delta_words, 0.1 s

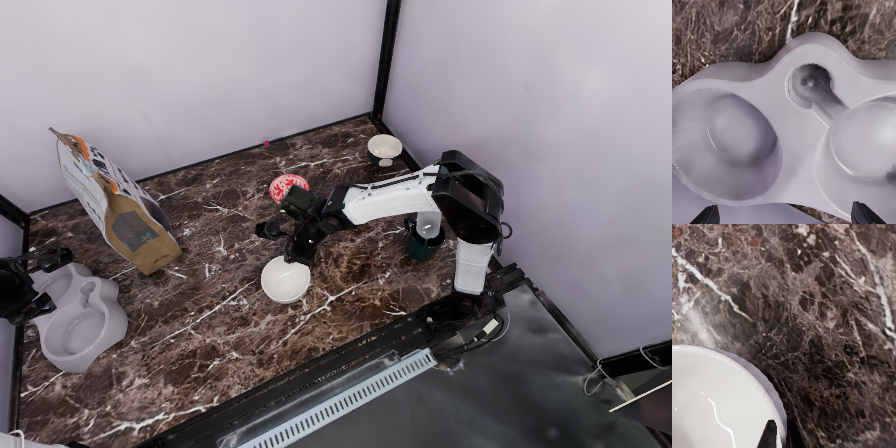R -108 721 374, -52 85 -7, 14 16 98, 7. L -623 663 250, -9 98 19, 76 19 -62, 79. Camera 779, 1 83 55, 100 -1 0

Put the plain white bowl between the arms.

R left 3 away 2 tipaway 1 close 7 L right 0 tipaway 0 close 1
